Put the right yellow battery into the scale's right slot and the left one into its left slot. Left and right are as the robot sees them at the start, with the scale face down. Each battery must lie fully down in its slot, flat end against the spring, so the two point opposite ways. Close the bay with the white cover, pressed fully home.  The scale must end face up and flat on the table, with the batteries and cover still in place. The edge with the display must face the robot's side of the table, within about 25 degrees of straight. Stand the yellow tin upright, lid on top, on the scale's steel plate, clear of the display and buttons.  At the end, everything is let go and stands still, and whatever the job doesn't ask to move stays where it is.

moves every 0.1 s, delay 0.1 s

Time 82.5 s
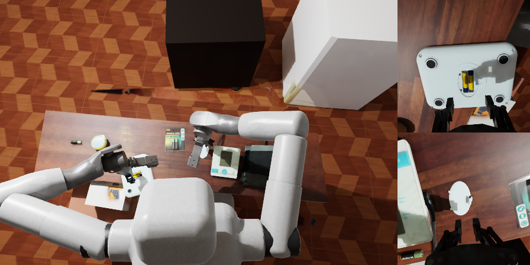C572 R496797331500600500405500530018e555680310 L419792297499600500528500404051e361689262

R496504497
R497503497e502509500
R496504497e502510500
R495505495
R496504496
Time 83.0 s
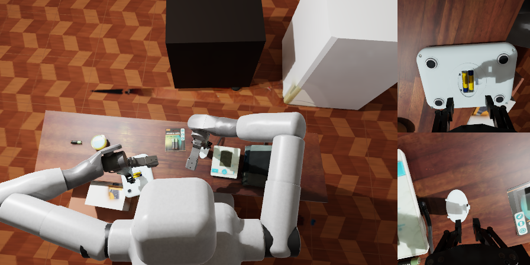C572 R494800329500600500405500530018e554683311 L419792297499600500528500404051e361689262

R496504497
R497502498
R498501499
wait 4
R500502499500502500500
R500505499
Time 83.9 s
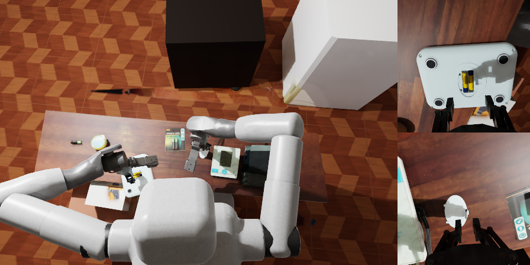C572 R493801328500600500405500531018e553684311 L419792297499600500528500404051e361689262

R500506498499503500500
R500507498
R500507499
R500507499
R501504500
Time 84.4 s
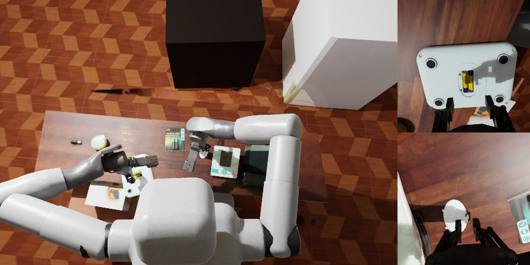C572 R493803328500600500406500534018e553687311 L419792297499600500528500404051e361689262

R501504499
R501504500e503508499
R501505499e504508499
R500504499
R501504499
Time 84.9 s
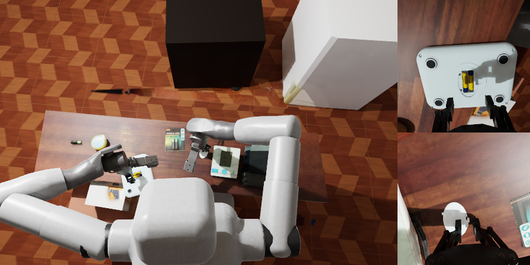C572 R493806328500600500406500534018e553689311 L419792297499600500528500404051e361689262

R500500500
hold
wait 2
R500500500500500500481
R500500500500500500481
R500500500500500500491
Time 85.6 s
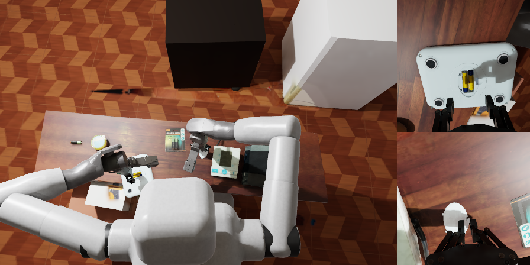C572 R493806328500600500406500534004e553689311 L419792297499600500528500404051e361689262

hold
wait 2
R501495500
R501490500
R501474501
R499460501
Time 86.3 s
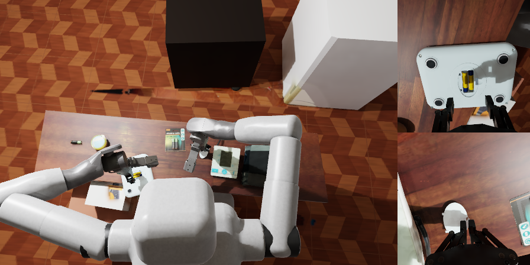C572 R493801327500600499406501534004e554687311 L419792297499600500528500404051e361689262

R498471503
R499490503
hold
hold
R500496501502500504496 L505498503498499498500
R499493501504499508496 L509495506496497495500
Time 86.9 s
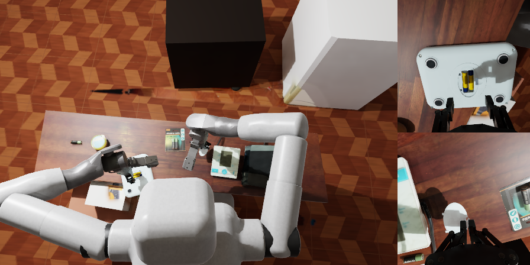C572 R492794328498600500406498533004e558682310 L420792296500600498529498404051e361689262

R499492502505499509496 L511493511497497494500
R498492501505499509496 L511493511497496494500
R498492501505499509496 L512493511496496494500
R499492501505498509496 L511493512496497494500e505491511
R500494500503499507496 L508495510497498496500e505490510
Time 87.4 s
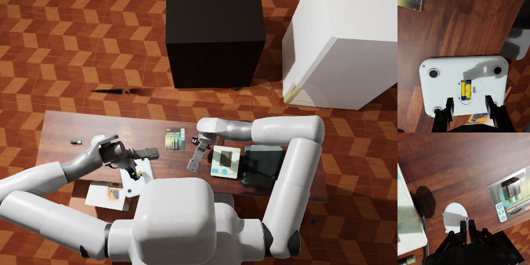C572 R491791329482598508407480530004e567681307 L425789300511599491534488407051e362688264

R500494500503499507496 L506495509497497497500
R498493501505499508496 L510494508496497495500
R499493500505499509496 L511493510496497494500
R499494500503499507496 L509495509497497495500
R500495500503499507496 L509495510498497495500
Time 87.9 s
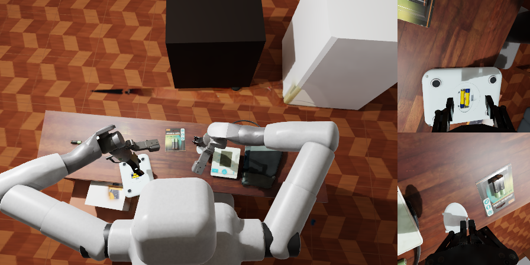C572 R490787329467593514411464527004e577681302 L430786304521597484537477410051e364685269

R498493501505499508496 L511494509496497494500e505493509
R500494499504499509496 L512494509495496494500e506492511
R499495499503499507496 L507495509497497496500
R500496499503499507496 L507495508497497496500
R498494499504499509496 L510494508496497495500
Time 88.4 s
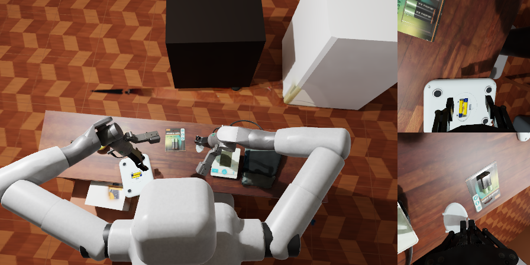C572 R489784330454587520416451522004e583681298 L435783307531593480539468414051e366683272

R500495499504499509496 L512494510496497494500
R500496498503499507496 L509496508497497495500
R500496498503499507496 L509496508497497495500
R498495499504499508496 L511494508496497494500
R499495499504499509496 L512494509495497494500
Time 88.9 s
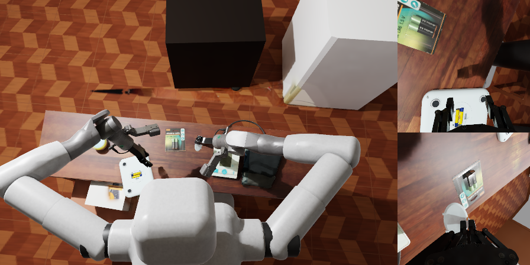C572 R488780330440576525425436515004e590684293 L440780310542587475540457419051e367684275

R499496499503499507496 L509496508496497496500
R500496499503499507496 L509496508497497496500
R498494499504499508496e511511488 L511494508496497494500
R500495499504499508496e511512487 L512494509496496494500
R498496499503499508496 L509496507497497496500
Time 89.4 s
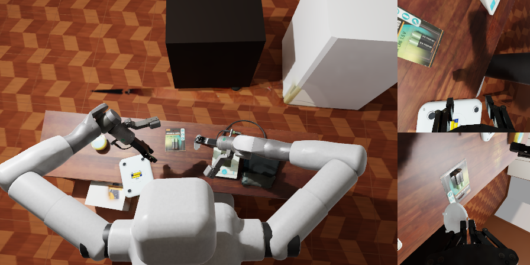C572 R487777330430565528434425509004e595687289 L445777314551581471540448425051e369684278

R499496500503500507496 L509496507496497495500
R499495501504499508496 L512494508495497494500
R499494500504499509496 L512494509496496494500
R501497500503500507496 L510495507497497495500
R501497500503499507496 L509496507496497495500e506500507
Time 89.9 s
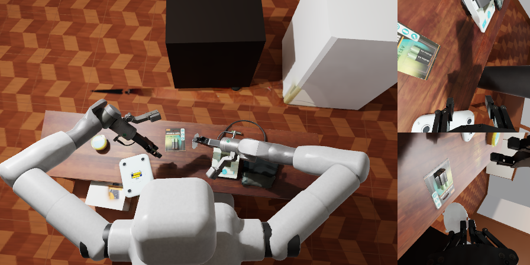C572 R485774331420552530446416502004e597690285 L450774317560574469539439431051e372686281

R500495501504499508496 L511495508496497494500
R500496501504499508496 L510496509496497495500
R500497500503499507496 L508496507496497496500
R500497500503500507496 L509496507496497495500
R499495500504499508496 L511495508496497494500
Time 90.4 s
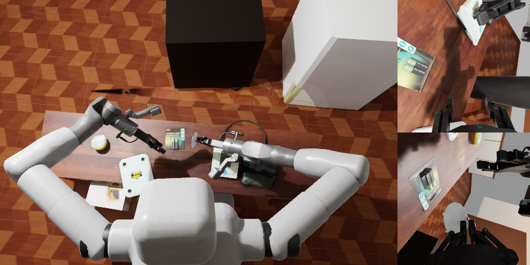C572 R485770331413538531459409495004e598693284 L455771320569565467536430438051e374687284

R499495501504499509496 L512494508496497494500
R500496501503499507496 L510495507497497496500
R499496500504499506496 L510496507496497495500
R498494501505499508496 L511495508495497494500
R498495501504499509496 L511495508496496494500
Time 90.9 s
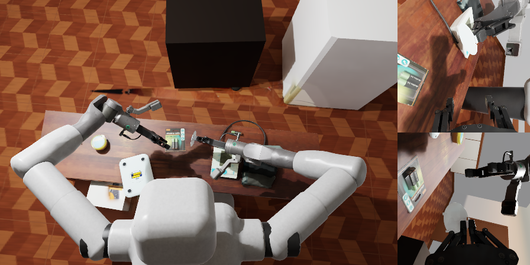C572 R484766331407520532475404487004e598697284 L460768324577554466531422446051e377690287

R498497500503499507496 L509496507497497496500
R498496500504499507496 L509496506496497495500
R498494501504499508496 L511495507495497494500
R499496501504499508496 L511496507496497495500
R498496501504499507496 L510496506497497496500
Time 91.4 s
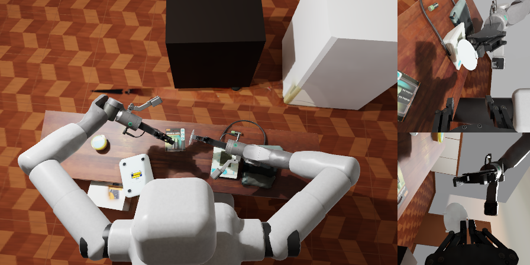C572 R483763331405504531490402480004e595702285 L465765327584544468526415454051e379693290

R498497500503499506496 L509497504497497495500
R498495500503499507496 L509498503496497495500
R499496500504499506496 L508499503496498496500
R499497500503499505496 L508499503497498496500
R499497501502500505496 L507499503498498497500
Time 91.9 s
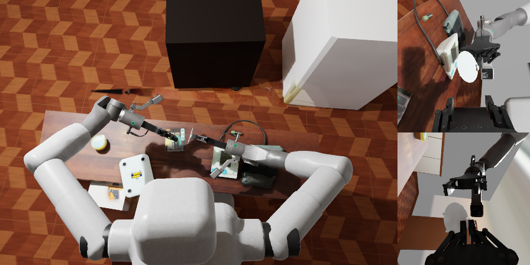C572 R483761331405492529501403475004e593706286 L469764329588536469522411460051e381696291

R499498501502500504496 L505500502499498498500
R499499500502500503496 L505500501498498498500
R499498500501499503496 L505500500498499497500
R499498500501499503496 L505500500498499497500
R499498501502500503496 L506500501499498498500
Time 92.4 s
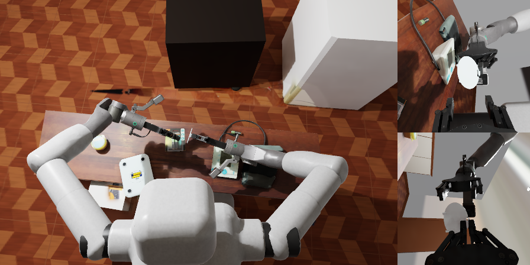C572 R482759332405484527508404472004e591709287 L472763329591530470518409464051e382698291

R499499500502500503496 L506501501499498498500
R499499500 L506500500498499498500
R499499500501500502496 L505500500498499498500
R499498500501500503496 L504500501e500509498
L504501500499499498500e500510497
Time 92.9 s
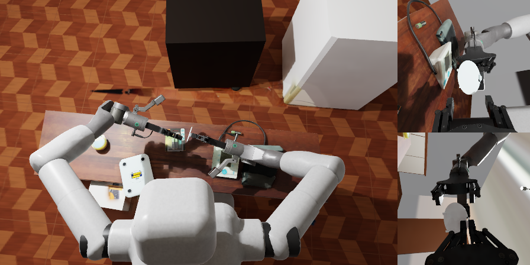C572 R482758332406479527513405470004e590711287 L474763329592527471516407466051e382700291

Re502506495 L504501500498498497500
Re503505494 L504502500498498497500
L504501500
L504501500499499498500
L503500500
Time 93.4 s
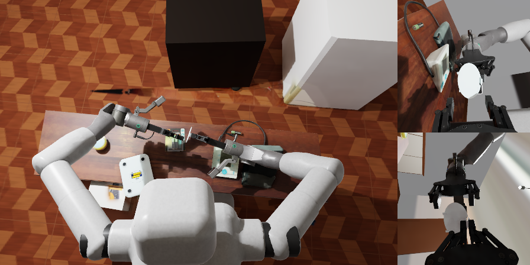C572 R482759332406479527513405470004e590712286 L476763329594522473513406469051e382703291

hold
hold
hold
hold
hold
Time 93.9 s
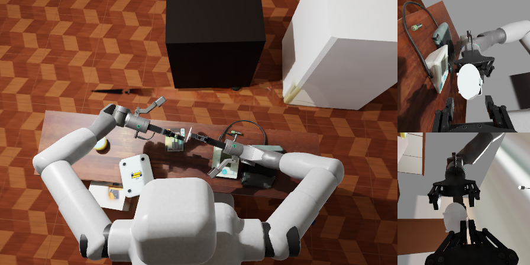C572 R482758332406478527513405470004e590713286 L476763329594521473513406469051e383703291

L502500501
L504500501
L504500501500501501500
L504500500
L504500500
L504499501499501501500
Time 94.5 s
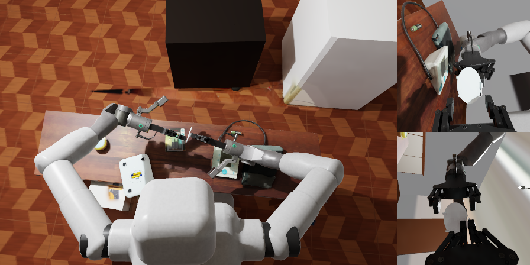C572 R482758332406478527513405470004e590713286 L478763329594522472513406469051e384703292

L504499500
L504500500
L503500499
L503500499e498505497
L503500498e498505497
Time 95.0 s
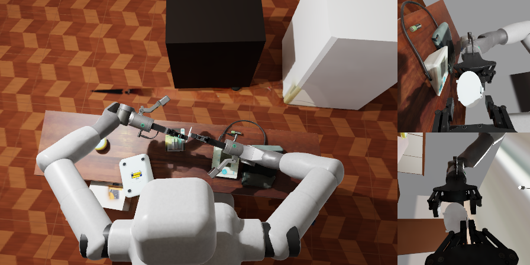C572 R482758332406478527513405470004e590713286 L480763329593523471514406470051e385704292

L502500499500499500478
L500500499500500500478
L499500499500500500486
L500500499500500500494
L500500500500500500494
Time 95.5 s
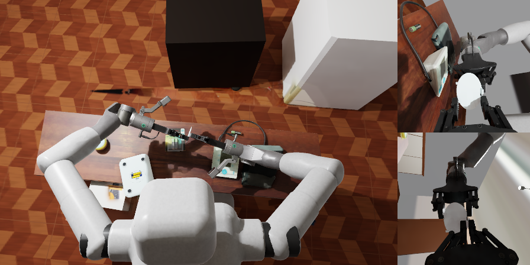C572 R482758332406478527513406470004e590713286 L480763329593523472514406470036e384705292

L500500500500500500494
L500500500500500500504
hold
hold
hold
R500500501500500500514
R500500501500500500513
R500500500500500500511
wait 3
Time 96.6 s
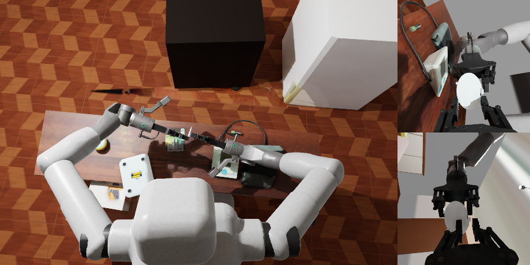C572 R482758332406479527513405470017e591711285 L480764329593523472514406470036e384705292

hold
R505501498
R511502496
R523486492
R532469489
R536458490
R535457490
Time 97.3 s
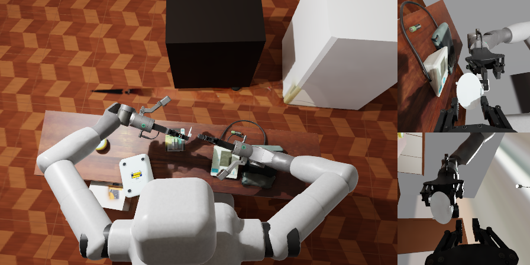C572 R492751328406479527513405471017e597706280 L480764329593523472514406470036e384705292

R521474494
R507490500
hold
hold
hold
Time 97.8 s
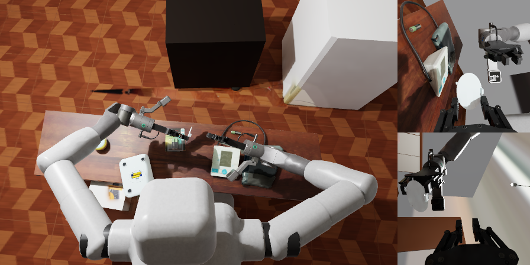C572 R499743327406479527513405470017e604699273 L480764329593523472514406470036e384705291

L497502496501501501500e498499499
L489508487504505506500e492496495
L478515477508509512500e485492490
L469517472511512516500e479488485
L461519471515513519500e476486481
L456518477518513519500e475485478
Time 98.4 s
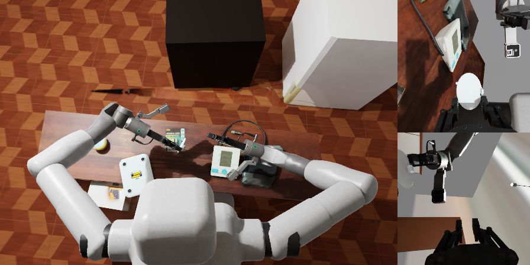C572 R499742327406479527513405470017e604699273 L468773317579549463529417452036e377701286

L455515484519512518500e477486478
L459511492518510517500e480488479
L468506498515507513500e485491483
L481502501510504508500e491494489
L493500500504502503500e496497495
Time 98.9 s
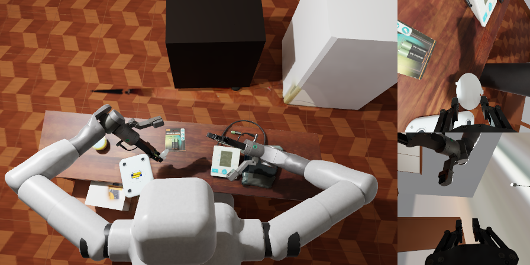C572 R499742327406479527513405470017e604699273 L449779312555578469540443428036e369696277

hold
hold
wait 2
L494506497502501503500e499498498
L478521489506504511500e496495494
L458536478510508520500e492492489
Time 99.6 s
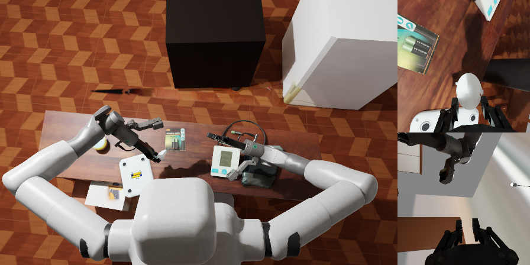C572 R499742327406479527513405470017e604699273 L445783311548583472541450424036e367694274

L446541471514512525500e490490485
L443536470516515525500e489490482
L450524472517516522500e489491480
L463513478517515517500e490492480
L479504483513512511500e492494484
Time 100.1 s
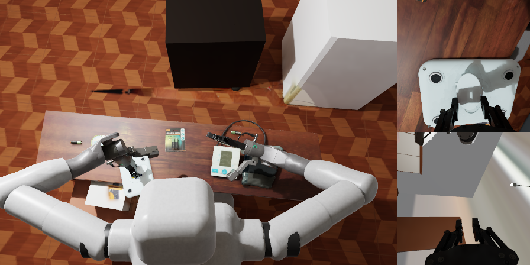C572 R499743327406479527513405470017e604699273 L420798299504600494533493406036e363691267

L489500488508507506500e495496490
L496500493503503502500e498498495
L498500497
hold
hold
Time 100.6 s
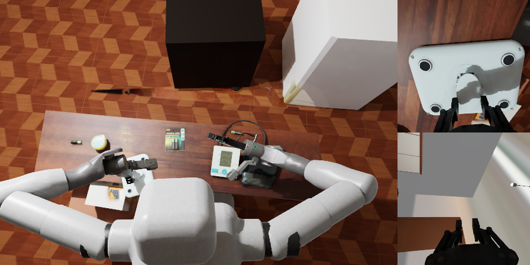C572 R499743327406479527513405470017e604699273 L417798297498600501526502404036e362689263

hold
L500502499
L501504500
L501504500
L500504501
L500504501
L500503501
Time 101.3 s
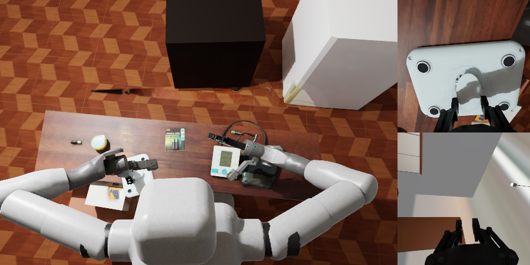C572 R499743327406479527513405470017e604699273 L417799296498600501526501404036e362690264

L501502501
hold
hold
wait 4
L499501500
L499502500
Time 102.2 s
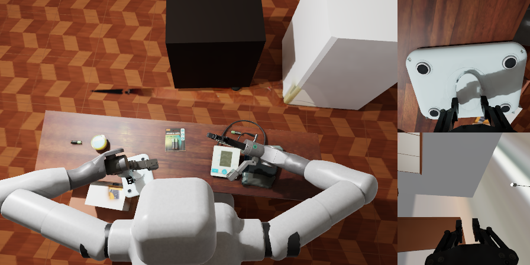C572 R499743327406479527513405470017e604699273 L418800297498600501526501404036e362690265

L498502499
L498502499
L498502499
L498502499
L499503499
